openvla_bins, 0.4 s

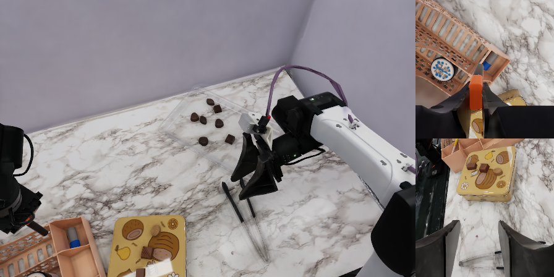R 69 98 584, -89 45 2, -26 -55 79, 49. L -374 156 532, -53 32 78, 41 -71 57, 14. Camera 765, 0 -53 -85

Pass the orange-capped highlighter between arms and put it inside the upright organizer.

128 128 128 128 128 128 147 118 130 129 127 121 127 1
